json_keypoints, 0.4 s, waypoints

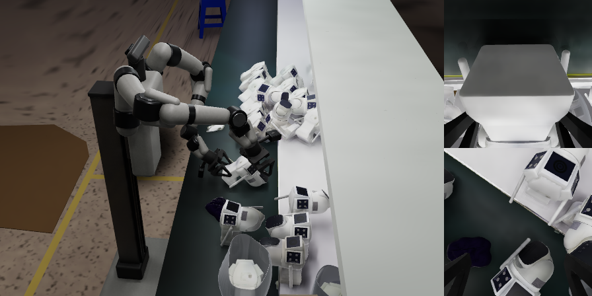R 474 -214 300, 35 23 -91, 58 -82 2, 89. L 332 54 74, 81 4 -59, -4 100 2, 71. Camera 477 -1533 1278, -9 82 -56, 99 11 0
{"right": {"points": [431.6, -241.7, 408.7, 442.1, -169.8, 298.8, 504.9, -258.7, 300.6]}, "left": {"points": [235.6, 49.2, 144.5, 330.8, 99.4, 74.7, 334.1, 8.9, 73.0]}}

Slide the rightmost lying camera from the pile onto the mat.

{"right": {"points": [431.7, -241.8, 408.8, 441.8, -169.5, 298.8, 505.1, -259.3, 300.5]}, "left": {"points": [235.1, 47.7, 146.7, 330.9, 77.2, 76.2, 332.7, 27.5, 75.4]}}
